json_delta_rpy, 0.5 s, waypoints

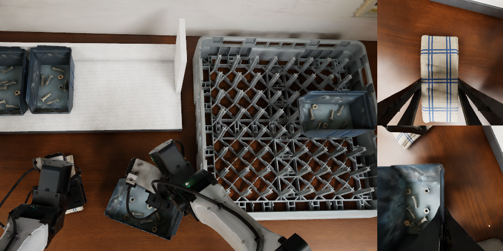R 293 5 57, 12 41 -90, 92 -38 -5, 3. L 303 220 26, 40 7 -91, 24 -97 3, 61. Camera 150 9 953, 32 -11 -94, -4 -99 10

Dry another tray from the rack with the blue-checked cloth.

{"right": {"position": {"x": -7.0, "y": 1.9, "z": -13.1}, "rotation": {"roll": -0.6, "pitch": 1.6, "yaw": 1.7}, "grip": 0.00}, "left": {"position": {"x": -1.1, "y": 4.3, "z": -5.6}, "rotation": {"roll": 1.8, "pitch": 0.6, "yaw": 1.4}, "grip": 0.50}}
